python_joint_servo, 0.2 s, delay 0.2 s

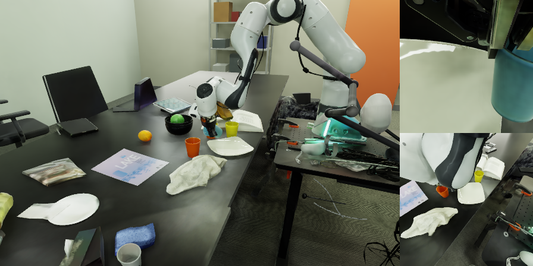R joints 15 42 7 -114 -59 130 26, 541 102 90, 13 -58 -80, 64 -57 52, 6. Camera 98 1264 614, 37 -85 -38, -92 -39 -1
arm.servo_j([0.262, 0.727, 0.123, -1.987, -1.033, 2.267, 0.460])
arm.gripper.move(0.006)

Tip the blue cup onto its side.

arm.servo_j([0.264, 0.676, 0.161, -2.112, -1.075, 2.203, 0.179])
arm.gripper.move(0.000)
